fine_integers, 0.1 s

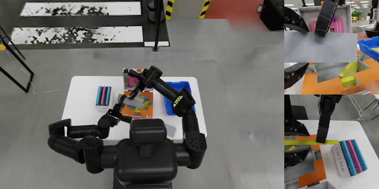R 474 71 221, -24 53 -82, 91 -18 -38, 36. L 474 122 191, 85 -34 -40, -34 22 -91, 80. Camera -129 30 1339, 49 -3 -87, -3 -100 2
47442,7147,22132,-20325,-15140,-1729,3592,47371,12208,19054,-11639,18590,-11585,7999

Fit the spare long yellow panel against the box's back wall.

47342,7285,21910,-20203,-15196,-1747,0,47378,12219,19064,-11639,18585,-11579,3855
